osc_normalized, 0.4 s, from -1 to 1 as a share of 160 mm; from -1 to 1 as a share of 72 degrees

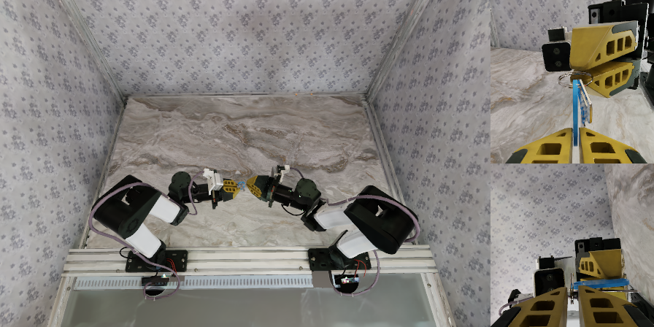R 207 -11 164, 37 93 0, -15 7 -99, 5. L 205 33 130, 15 -99 -6, -99 -15 7, 2. Camera -177 0 947, 51 0 -86, -1 -100 -1

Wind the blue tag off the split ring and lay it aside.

[0.009, -0.003, 0.001, 0.006, -0.004, 0.002, 1.00, -0.006, -0.006, 0.000, 0.000, 0.000, 0.000, 1.00]
